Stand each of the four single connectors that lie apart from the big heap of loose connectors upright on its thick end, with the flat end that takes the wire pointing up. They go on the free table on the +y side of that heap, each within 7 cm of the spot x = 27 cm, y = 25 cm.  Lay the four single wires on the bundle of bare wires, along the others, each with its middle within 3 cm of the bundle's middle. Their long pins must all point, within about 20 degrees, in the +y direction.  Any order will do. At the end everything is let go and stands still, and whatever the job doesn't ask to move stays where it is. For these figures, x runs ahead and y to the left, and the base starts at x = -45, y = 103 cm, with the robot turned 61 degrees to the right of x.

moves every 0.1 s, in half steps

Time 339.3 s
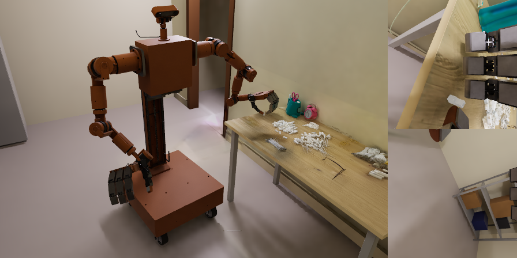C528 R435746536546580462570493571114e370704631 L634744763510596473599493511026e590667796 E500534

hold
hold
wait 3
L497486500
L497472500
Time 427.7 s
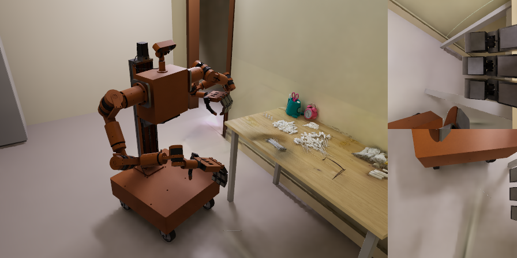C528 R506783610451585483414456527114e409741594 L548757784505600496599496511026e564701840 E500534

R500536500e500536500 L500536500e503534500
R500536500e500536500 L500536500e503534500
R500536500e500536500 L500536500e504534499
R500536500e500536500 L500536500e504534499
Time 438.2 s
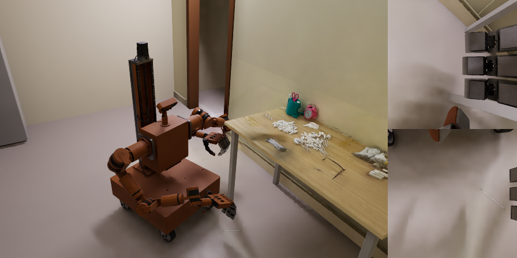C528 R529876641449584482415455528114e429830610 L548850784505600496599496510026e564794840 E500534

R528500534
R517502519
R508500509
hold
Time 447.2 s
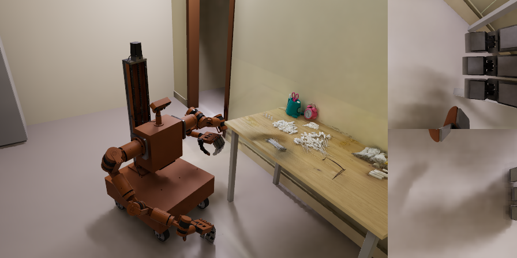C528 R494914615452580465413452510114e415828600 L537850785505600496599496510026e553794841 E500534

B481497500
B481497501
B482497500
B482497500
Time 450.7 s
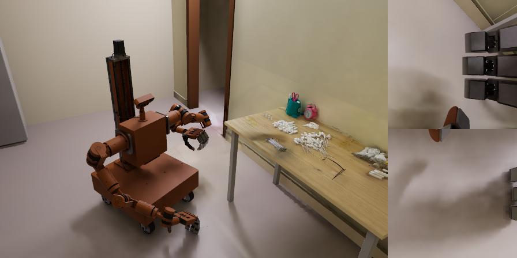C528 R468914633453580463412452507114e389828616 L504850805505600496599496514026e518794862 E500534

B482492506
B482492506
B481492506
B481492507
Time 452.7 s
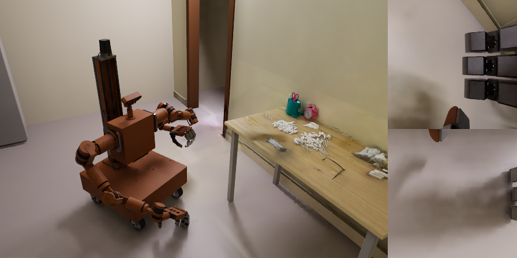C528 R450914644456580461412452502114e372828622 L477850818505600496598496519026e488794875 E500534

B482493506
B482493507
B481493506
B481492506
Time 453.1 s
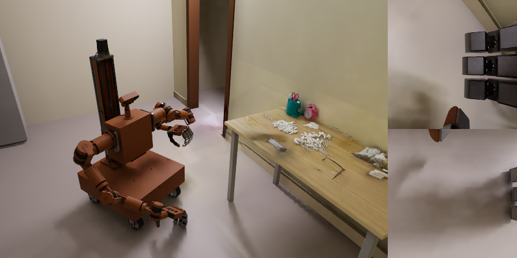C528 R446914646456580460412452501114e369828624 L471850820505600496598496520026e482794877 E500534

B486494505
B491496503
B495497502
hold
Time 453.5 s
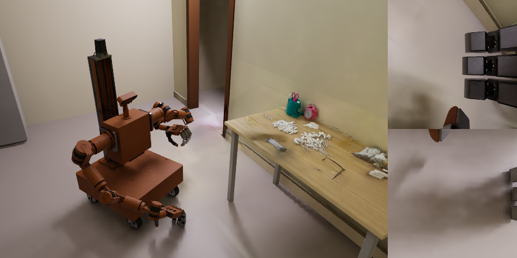C528 R444914647456580460412452500114e367828624 L468850821505600496598496521026e478794879 E500534

hold
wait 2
R501492502
R500484500
R501478502
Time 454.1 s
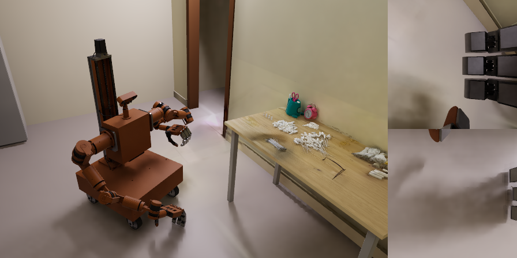C528 R444911647456580459412452501114e366828623 L468850821505600496598496521026e478794879 E500534

R500476503
R505480521500502500500
R511484539
R520482562500504500500
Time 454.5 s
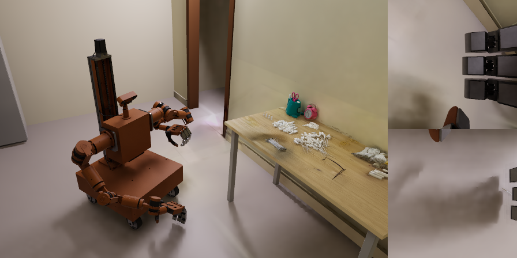C528 R446907652455580460413452502114e364829624 L468850821505600496598496521026e478794879 E500534

R523480580500506500500
R520482572
R516488557499502498500
R512492538
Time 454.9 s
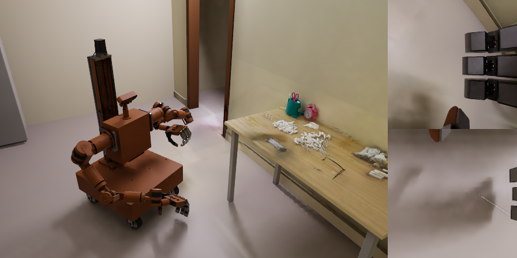C528 R450903665454580462412452505114e364831629 L468850821505600496598496521026e478794879 E500534

R508496524
R503498510
hold
hold
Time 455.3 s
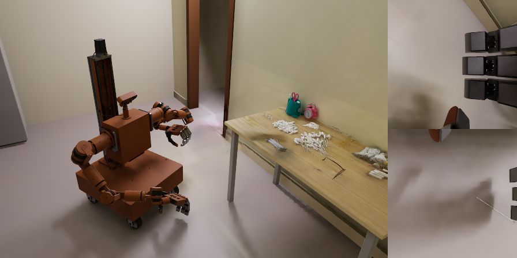C528 R450902668454580462412452505114e364831631 L468850821505600496598496521026e478794879 E500534

hold
B499503495
B499506489
B499509484
B499511481
B499512479
B499512478
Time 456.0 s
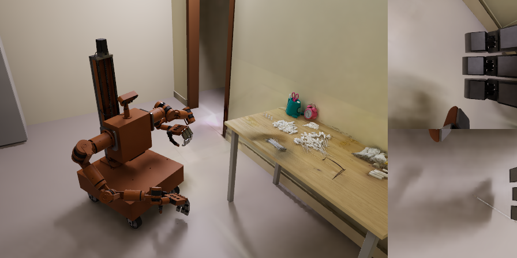C528 R450902668453580463413452507114e363831633 L472850821505600496598496518026e483794878 E500534

B499513477
B499513477
B499513477
B499513477
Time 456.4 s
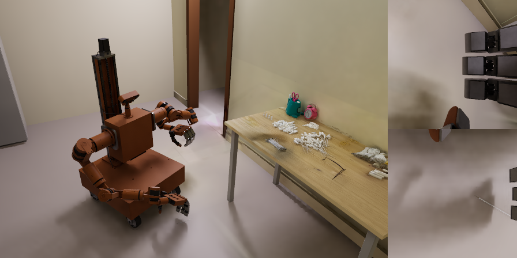C528 R449902668452580465413452511114e361831636 L477850820505600496599496514026e490794877 E500534

B499512477
B499512477
B500512477
B500513477
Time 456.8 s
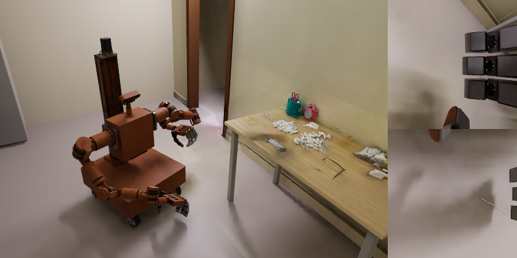C528 R447902667450580467413452514114e358831639 L481850818505600496599496510026e497794875 E500534

B500513477
B500513477
B500513477
B500513477
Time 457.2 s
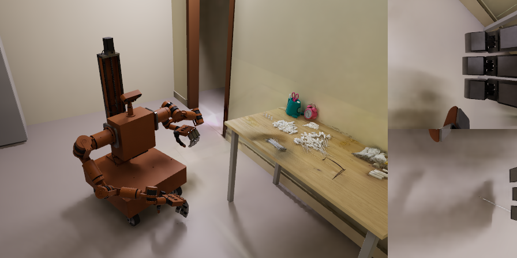C528 R446902667449580469414452517114e356831643 L486850817504600496600496506026e504794872 E500534

B501513477
B501513477
B501512477
B500512477
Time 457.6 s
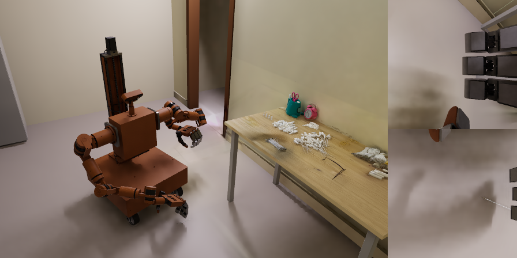C528 R445902667448580471415452521114e354831646 L491850815504600496600496502026e511794870 E500534

B500512477
B500513477
B500513477
B500513477
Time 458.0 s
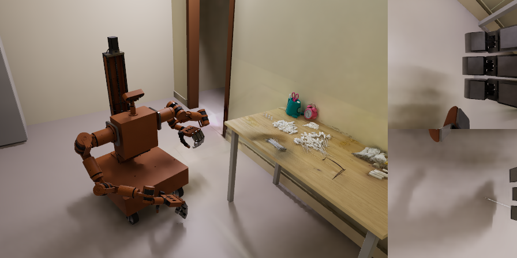C528 R444902667447580473416452524114e352831650 L496850813504600495600496498026e518794867 E500534

B500513477
B501513477
B501513477
B501513477
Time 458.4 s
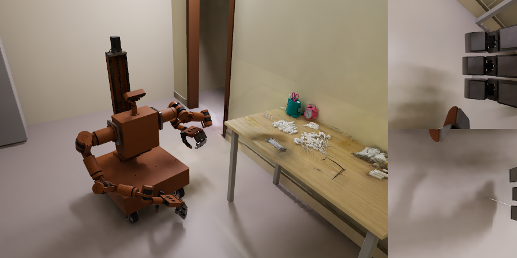C528 R443902667446580475417452527114e351831653 L500850811504600495600496494026e524794864 E500534

B500513477
B500513477
B500513477
B500513477
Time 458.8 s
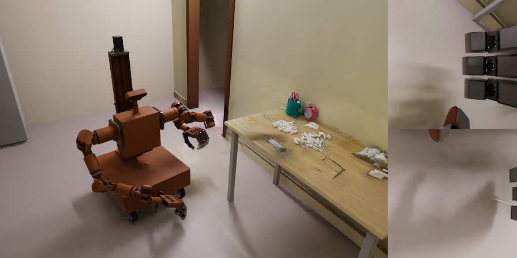C528 R442902667445580477418452531114e349831657 L505850808504600495599496491026e531794860 E500534

B500513477
B500512477
B500512477
B500512477
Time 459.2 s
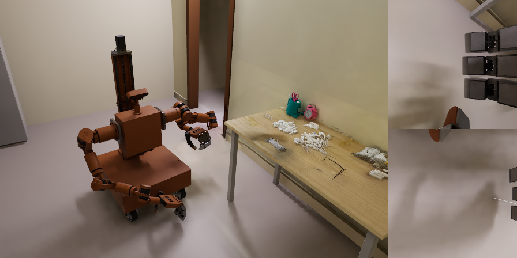C528 R441902667444580479419452534114e348831661 L509850806504600495599496487026e538794857 E500534

B500513477
B500513477
B500513477
B500513477
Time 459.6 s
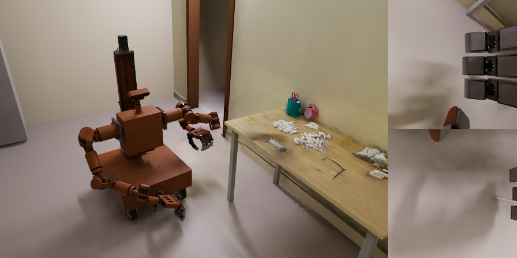C528 R440902667443580481420452537114e346831664 L513850803503600495598496483026e544794853 E500534

B500513477
B500513477
B500513477
B500513477
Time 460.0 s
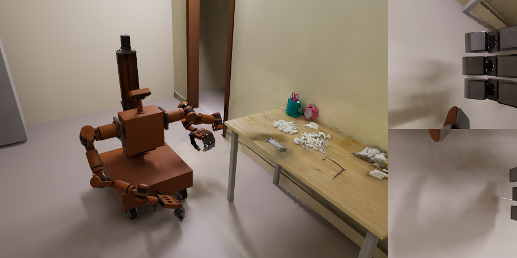C528 R438902667442580484422452540114e345831668 L518850800503600495598496479026e550794849 E500534

B500513477
B501513477
B501513477
B500513477
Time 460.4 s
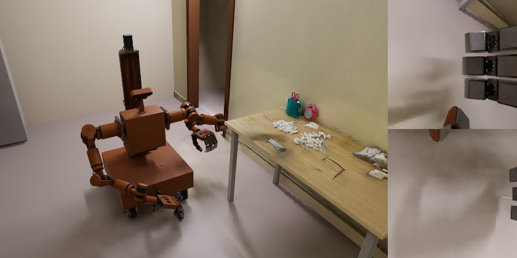C528 R437902667442580486424452543114e344831672 L522850797503600495597496475026e556794844 E500534

B500513477
B500513477
B500513477
B500513477
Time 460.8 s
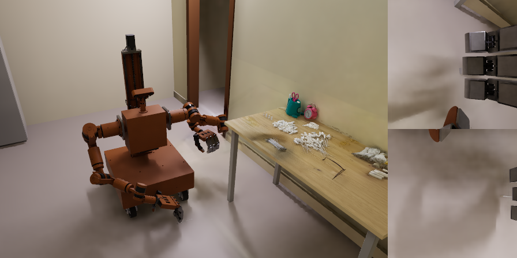C528 R436902667441580488425452546114e343831676 L526850794503600494596496471026e562794840 E500534

B500513477
B500513477
B500513477
B500513477
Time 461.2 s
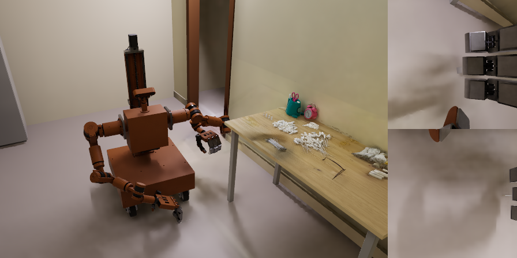C528 R435902668441580491427452549114e343831680 L530850790502600494594496467026e567794835 E500534

B500513477
B500509482
B500506488
B500503492
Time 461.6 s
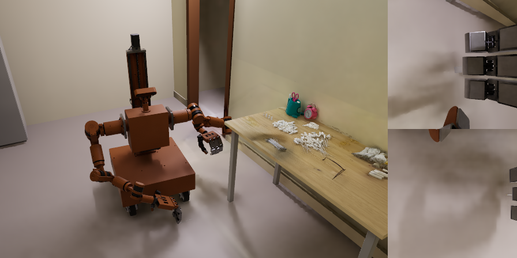C528 R434902668441580493429452552114e342831683 L532850787502600494593496464026e572794831 E500534

hold
hold
hold
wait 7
L497510490500504500500
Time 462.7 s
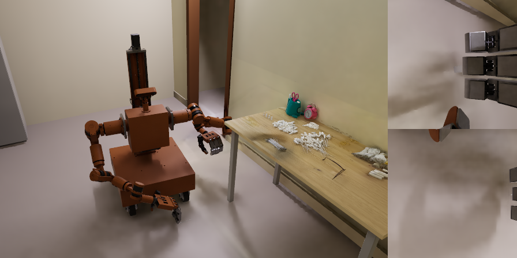C528 R434902668441580493429452552114e342831683 L532850787502600494593496464026e572794829 E500534

L495520479500506500500
L493538457503512499500
L490554438503516497500
L490562427503516497500
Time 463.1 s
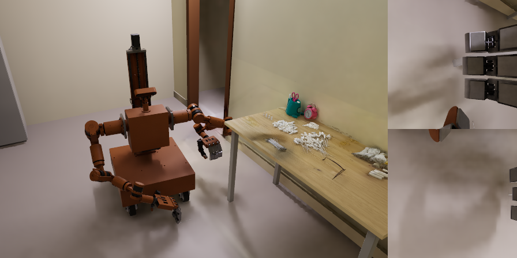C528 R434902668441580493429452552114e342831683 L530859777502600496589496455026e573794826 E500534

L489566423503516497500
L490568421503518497500
L488566420503520497500
L488566420503518497500
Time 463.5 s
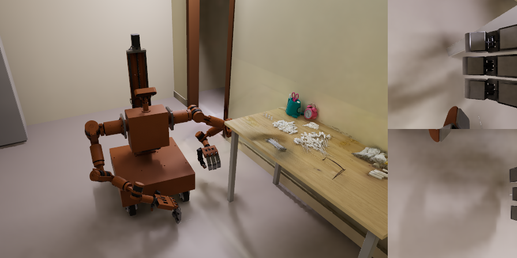C528 R434902668441580493429452552114e342831683 L528873761504600499582496444026e574796820 E500534

L488566420503518499500
L490566421503518499500
L492564422501518496500
L493558418501516496500
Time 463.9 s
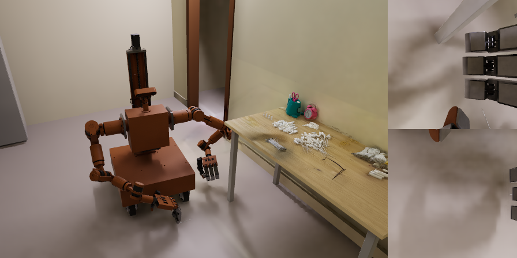C528 R434902668441580493429452552114e342831683 L525886745505600500574496433026e574801813 E500534

L495554414503516497500
L503546409503514499500
L508540409501512498500
L512534404501508498500
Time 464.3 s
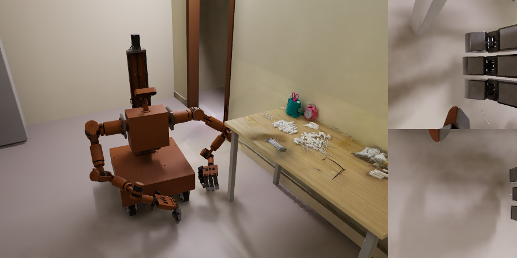C528 R434902668441580493429452552114e342831683 L526896726506600501567497426026e573805805 E500534

L514528403501508498500
L515524401501508498500
L514524403501508498500
L499524408501512498500e488514437
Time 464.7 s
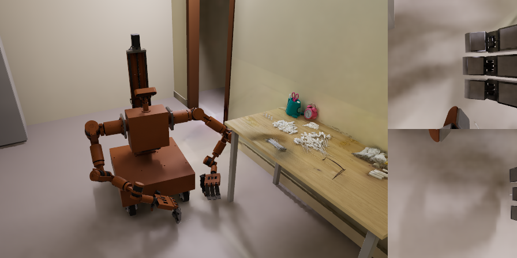C528 R434902668441580493429452552114e342831683 L529902706507600502563497422026e571808795 E500534

L488526414503516497500e485514434
L467526425503522497500
L455526433503526497500
L434530442506532496500
